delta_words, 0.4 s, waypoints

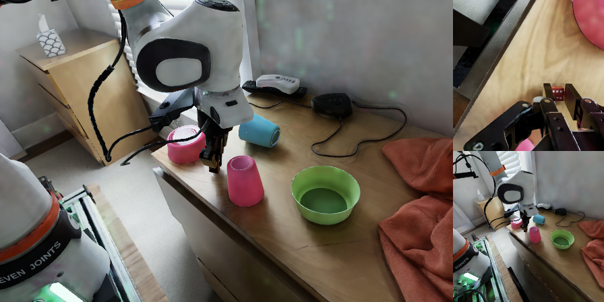R -97 429 496, -20 98 6, 30 1 96, 20. Camera 450, -10 62 78, 99 16 0

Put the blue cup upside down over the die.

R right 1 up 13 tipaway 1 cw 1 tipleft 2 open 9
